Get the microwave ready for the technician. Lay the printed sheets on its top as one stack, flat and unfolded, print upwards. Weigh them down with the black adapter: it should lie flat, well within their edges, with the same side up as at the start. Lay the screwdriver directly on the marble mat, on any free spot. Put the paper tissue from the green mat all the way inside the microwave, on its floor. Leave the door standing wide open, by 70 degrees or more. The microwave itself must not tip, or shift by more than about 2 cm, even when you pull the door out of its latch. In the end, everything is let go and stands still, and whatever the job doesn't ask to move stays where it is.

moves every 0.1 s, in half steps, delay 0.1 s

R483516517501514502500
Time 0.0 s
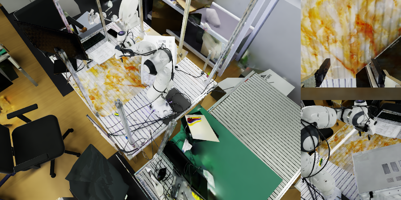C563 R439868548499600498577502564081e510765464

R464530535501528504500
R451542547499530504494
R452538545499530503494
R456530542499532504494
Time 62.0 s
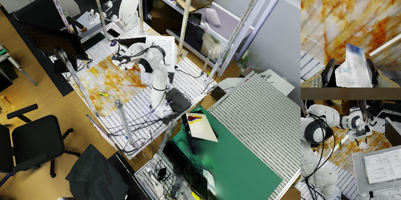C563 R443888545525597499503501600063e500768470

R524508532e494504513
R506502511e498502505
hold
hold
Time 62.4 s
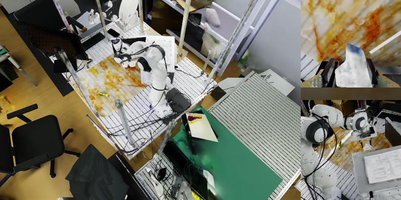C563 R446889548526597498504500600063e499768472

hold
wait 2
R515512524500502483500
R530522549499502468500
R532528565498500460500
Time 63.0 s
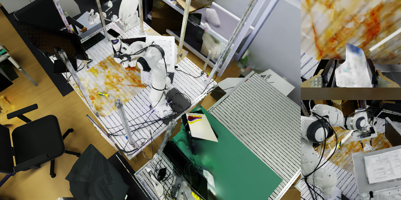C563 R450891553536593498505500600063e495771475

R527526563497500463500
R531518557497500463500
R532520559499500462500
R532522559499500462500
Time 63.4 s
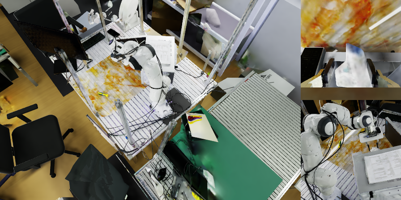C563 R457896565561580497505500600063e479781484

R533522556498500465500
R541516549497500469500
R552514543499500473500
R561510527499500481500
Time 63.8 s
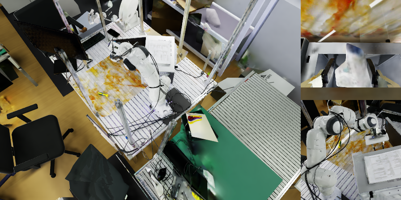C563 R466900575578563496505500600063e470792491

R564506517498500488500
R566502506
R568500501
R568500494
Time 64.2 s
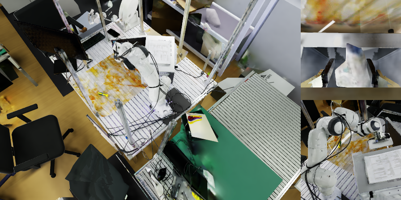C563 R480901577581558495506501600063e471792493

R570500494
R567508497
R565516498
R535512498
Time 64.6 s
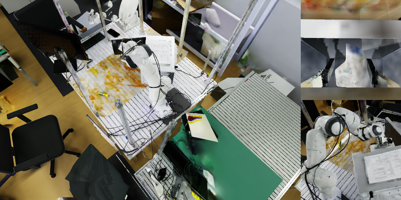C563 R495903576581558495506501600063e476788493

R525520497
R518526498
R527534499
R524530502
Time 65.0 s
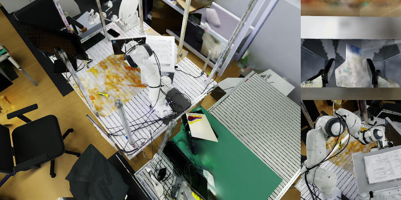C563 R500908575581559495505501600063e476788494

R513520502
R511518500
R511520500
R508518499
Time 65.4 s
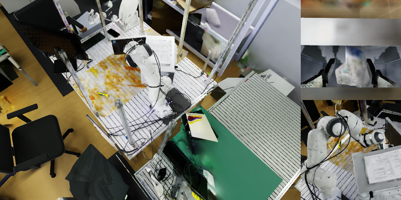C563 R503911576581558495505501600062e476789495

R502510499
R502510499
R506514500
R508518499
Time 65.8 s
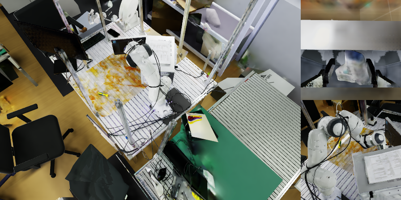C563 R504913575581559495505501600061e476790496

R504512501502500499520
R500504500502500499520
R498500501500498500512
hold
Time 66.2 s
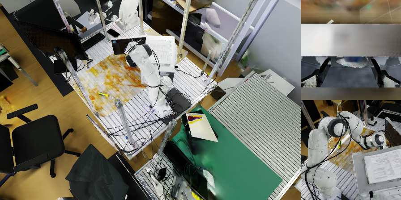C563 R504914575581558496505500600080e475791497

hold
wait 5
R467462502
R435426502
R415420499
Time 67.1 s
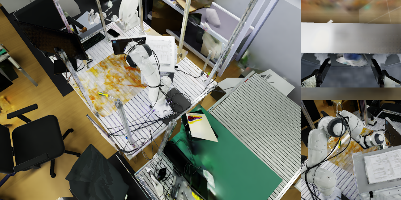C563 R498907576581559497504500600081e475790495

R424446496
R438478499
R438476499
R433466492
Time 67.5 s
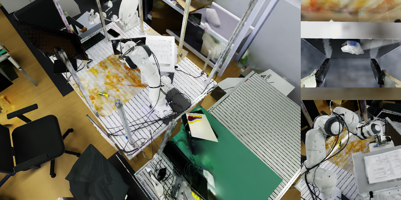C563 R484898576581559497504500600081e474788491

R436466487
R441468483
R443466478
R447464470
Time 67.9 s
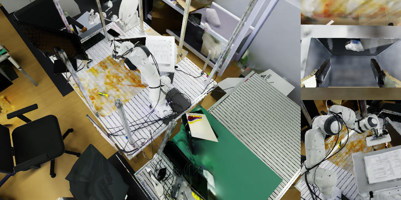C563 R471891573581558497504500600081e472788488

R448462463
R451460458
R452460456501502502500
R452446439498498507500
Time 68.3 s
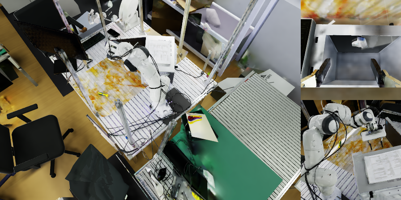C563 R461883565581559497504500600081e474784483

R455434423498494511500
R471422408497492516500
R486426407498490518500
R501432410495488521500
